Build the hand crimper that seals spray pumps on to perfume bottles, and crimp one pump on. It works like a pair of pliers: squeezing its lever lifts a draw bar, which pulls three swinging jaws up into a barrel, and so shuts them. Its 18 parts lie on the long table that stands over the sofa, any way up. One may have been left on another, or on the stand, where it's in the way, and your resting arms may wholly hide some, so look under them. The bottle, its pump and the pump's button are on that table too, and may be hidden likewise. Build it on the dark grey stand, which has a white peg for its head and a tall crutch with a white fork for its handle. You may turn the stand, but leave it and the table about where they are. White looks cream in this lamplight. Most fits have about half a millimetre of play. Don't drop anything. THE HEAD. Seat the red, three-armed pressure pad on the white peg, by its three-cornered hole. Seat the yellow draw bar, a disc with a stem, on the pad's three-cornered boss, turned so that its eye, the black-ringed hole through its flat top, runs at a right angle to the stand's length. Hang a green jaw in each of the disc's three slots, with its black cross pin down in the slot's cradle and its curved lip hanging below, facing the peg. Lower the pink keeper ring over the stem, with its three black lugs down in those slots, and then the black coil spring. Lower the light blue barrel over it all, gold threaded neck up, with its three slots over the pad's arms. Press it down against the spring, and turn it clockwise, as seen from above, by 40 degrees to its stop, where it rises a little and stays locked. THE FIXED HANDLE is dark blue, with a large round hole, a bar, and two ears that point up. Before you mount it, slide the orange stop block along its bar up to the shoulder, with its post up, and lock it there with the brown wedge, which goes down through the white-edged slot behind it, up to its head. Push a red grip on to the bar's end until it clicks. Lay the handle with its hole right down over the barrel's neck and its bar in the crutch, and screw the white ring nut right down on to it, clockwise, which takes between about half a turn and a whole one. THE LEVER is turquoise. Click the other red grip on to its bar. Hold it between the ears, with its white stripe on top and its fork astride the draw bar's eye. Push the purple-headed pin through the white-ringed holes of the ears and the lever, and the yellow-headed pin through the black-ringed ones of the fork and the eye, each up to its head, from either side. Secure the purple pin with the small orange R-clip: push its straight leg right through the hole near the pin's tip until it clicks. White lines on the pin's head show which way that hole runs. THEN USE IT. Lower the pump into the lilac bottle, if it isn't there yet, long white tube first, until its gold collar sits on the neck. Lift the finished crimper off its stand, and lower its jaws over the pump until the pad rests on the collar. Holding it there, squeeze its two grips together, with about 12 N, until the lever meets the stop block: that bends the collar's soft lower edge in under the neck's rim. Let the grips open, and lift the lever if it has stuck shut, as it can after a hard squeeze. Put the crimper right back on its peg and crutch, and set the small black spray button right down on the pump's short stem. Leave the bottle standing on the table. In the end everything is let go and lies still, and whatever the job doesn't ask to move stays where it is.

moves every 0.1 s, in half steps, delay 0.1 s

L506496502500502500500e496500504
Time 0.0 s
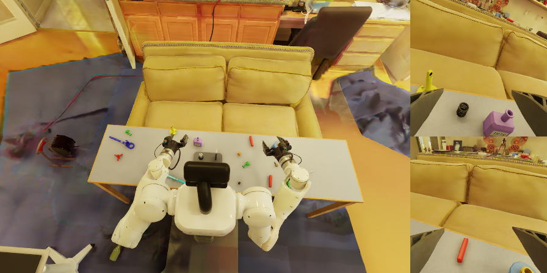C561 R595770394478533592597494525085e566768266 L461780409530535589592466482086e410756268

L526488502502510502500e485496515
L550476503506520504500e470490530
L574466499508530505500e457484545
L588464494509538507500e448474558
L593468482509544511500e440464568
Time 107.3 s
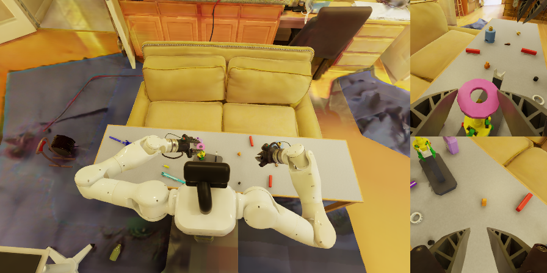C561 R574775369459583538568500573021e611730265 L494775385584550522526500403050e382709313

L498556500
L496552500
L498544498
L498524500
L498520500
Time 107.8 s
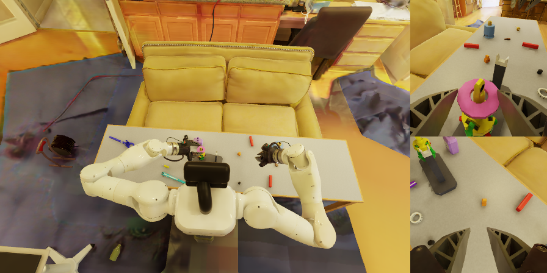C561 R574775369459583538568500573021e611730265 L494786385585549521525499403050e383712316

L500520502
L500524500
L498518500
L498516500
L498516502
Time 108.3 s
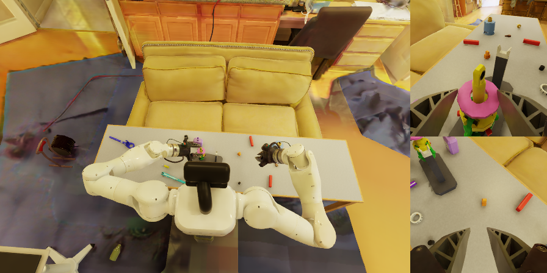C561 R574775369459583538568500573021e611730265 L494790385585549521525499403050e384714318

L500516500
L498514500
L500508500
hold
hold
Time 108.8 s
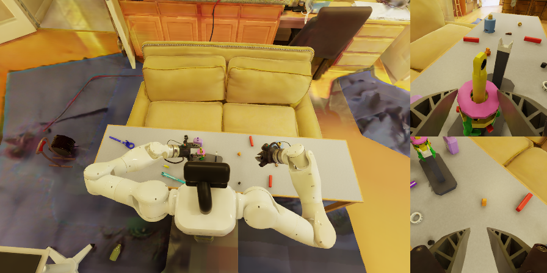C561 R574775369459583538568500573021e611730265 L494793385584549521525499403050e384715319

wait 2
L498506500
L498510500
L498512500
L500512500
L500514500
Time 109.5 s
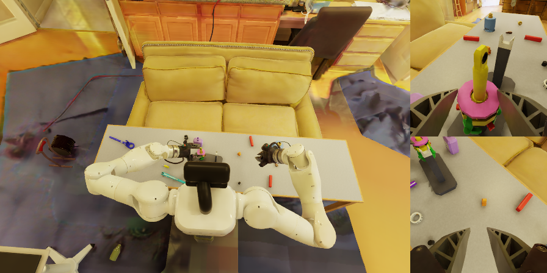C561 R574775369459583538568500573021e611730265 L494795385585549521525499403050e385715319

L500514500
L500508500
L500500500
hold
L498500500
L498498498
hold
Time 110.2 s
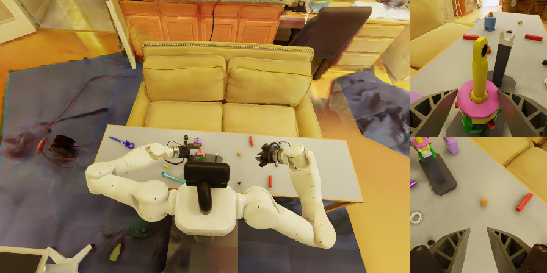C561 R574775369459583538568500573021e611730265 L494796385585549521525499403050e385716320

hold
hold
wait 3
L500500500500500500515
L500500500500500500515
L500500500500500498512
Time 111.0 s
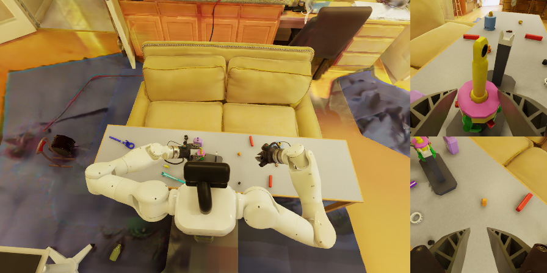C561 R574775369459583538568500573021e611730265 L494796385584549521525499403062e385716319

hold
hold
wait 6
L472484494
L443468490
L432488533501504516493
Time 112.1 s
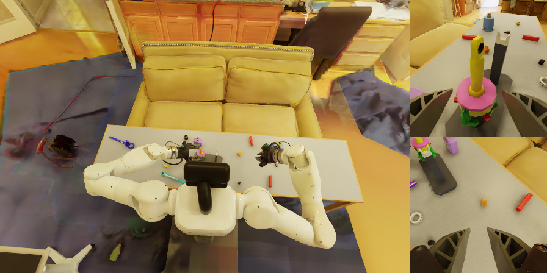C561 R574775369459583538568500573021e611730265 L490794383585549521525498403063e385715319

L441512572500508530493
L437524610500508536500
L434534623499510540500
L431538631499512542500
L429538631497512540500
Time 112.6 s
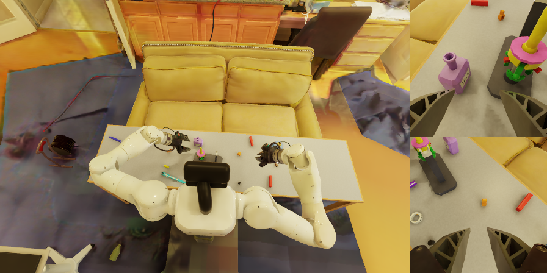C561 R574775369459583538568500573021e611730265 L474801403568572510514501401057e390714329

L435534615496510534500
L441528600496508530500
L460514559497502518500
L480500525500496506500e515508509
L490500505e498508496
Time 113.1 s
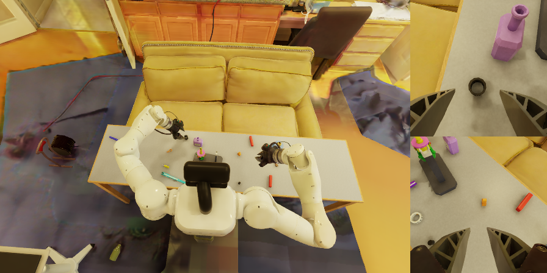C561 R574775369459583538568500573021e611730265 L463808424550587502505500400057e409716349

hold
hold
hold
hold
hold
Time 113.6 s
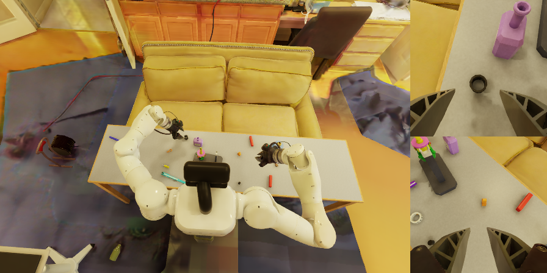C561 R574775369459583538568500573021e611730265 L462808424550587502505500400057e409717349

L508514501500496500487
L516526501500492500487
L520528497500492500493
L518520497500494498500
L516516497
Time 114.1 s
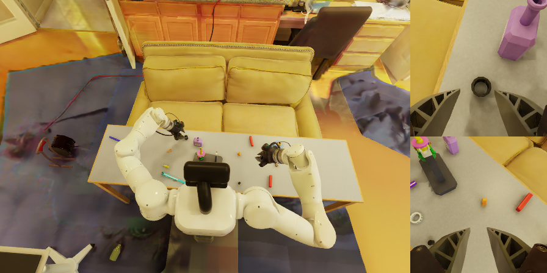C561 R574775369459583538568500573021e611730265 L464812425549587506511500401044e409719349

L512516497
L510514499
L508514501500498500500
L508514499
L510514497
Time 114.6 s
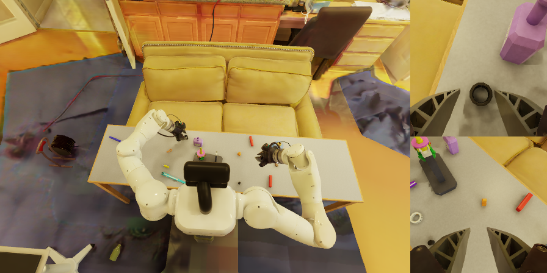C561 R574775369459583538568500573021e611730265 L467816425550587507512501401044e410720349

L508508499
L504502500
L500500498500498500460
L502500498500500500460
L504500498500500500472
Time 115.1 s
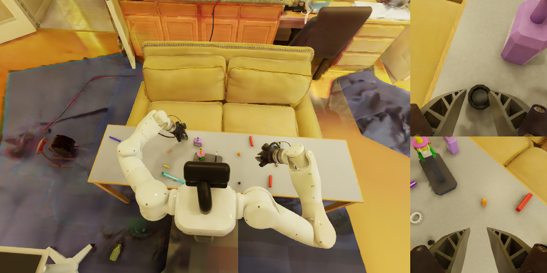C561 R574775369459583538568500573021e611730265 L467817425549587507513501401027e411721349

L504502500500500500475
L502502500500500500475
L500500498500500500475
hold
hold
hold
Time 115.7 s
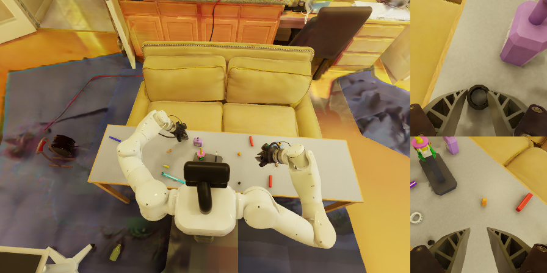C561 R574775369459583538568500573021e611730265 L468817425549587507513500401026e410721349

hold
L502472496
L505444492
L528418468500504498490
L548410441500508498490
L561406424502510498490
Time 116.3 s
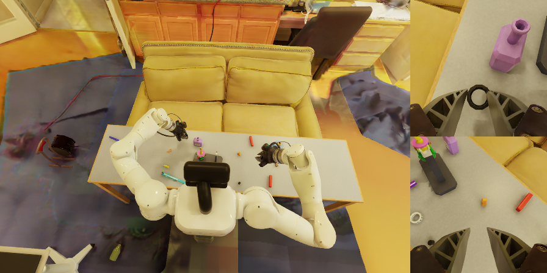C561 R574775369459583538568500573021e611730265 L470806420549587506513499401026e404716346

L565402420502510498490
L565400416502512498490
L561400418504510498490
L559400418504510498490
L559402418502510498490
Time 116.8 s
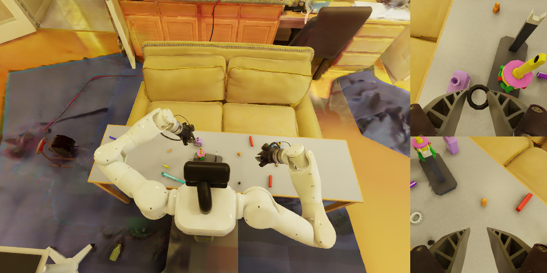C561 R574775369459583538568500573021e611730265 L484782399550587503507500400026e395708338

L551420428502508500490
L544438439502508500490
L526488466
L509532489
L500534496
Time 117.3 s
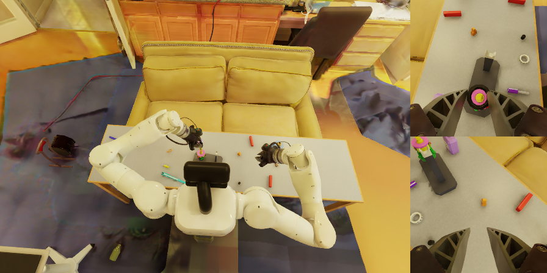C561 R574775369459583538568500573021e611730265 L494770385551586501502501400026e393704336

L500512494
hold
hold
L500514502502502500490
L500530502502504502490
L500544498
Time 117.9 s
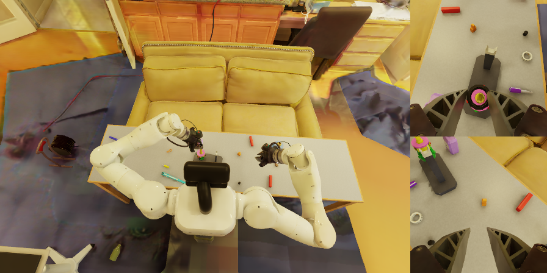C561 R574775369459583538568500573021e611730265 L494774385550586501501501400026e393706336

L500542500
L498536498
L500520500
L500516500
L500518502
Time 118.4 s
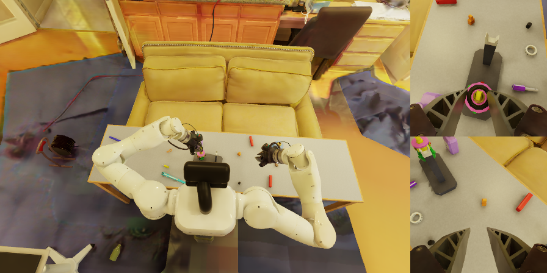C561 R574775369459583538568500573021e611730265 L494782385550587501500501400026e394708336

L500520498
L500516498
L500516500
L500516500
L500516500
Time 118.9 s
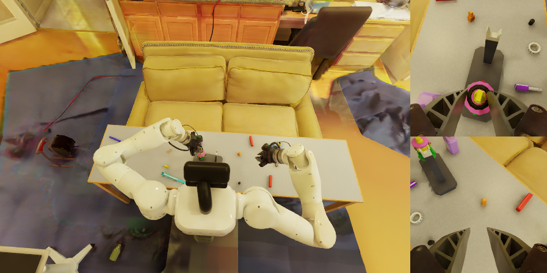C561 R574775369459583538568500573021e611730265 L494786385550587501500501400026e394709337

L500510500
hold
hold
hold
L500504500
L500508500
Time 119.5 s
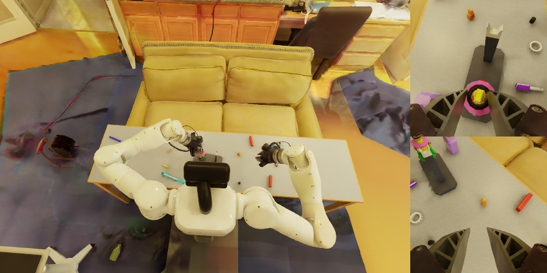C561 R574775369459583538568500573021e611730265 L494788385550587501500501400026e394710337

L500510500
L500510500
L500510500
L500512500
L498512500
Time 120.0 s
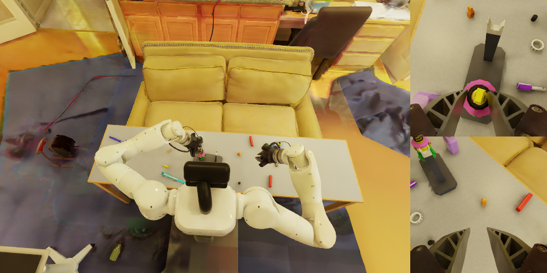C561 R574775369459583538568500573021e611730265 L494790385550587501500501400026e394711337

L498510500
L500506500
hold
L500500500
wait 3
L500500500500500500515
L500500500500500500515
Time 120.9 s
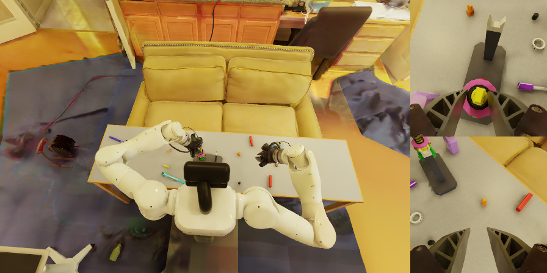C561 R574775369459583538568500573021e611730265 L494792385550587501500501400027e395711337

L500500500500500500512
hold
hold
hold
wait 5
R519510513507514484540 L486474499
